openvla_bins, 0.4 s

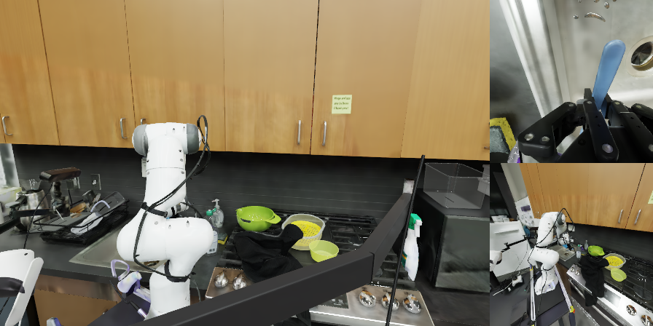R -355 383 1365, 4 89 45, -94 -12 32, 15. Camera 861, 0 -98 -22

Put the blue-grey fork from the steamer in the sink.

108 203 136 127 121 120 0
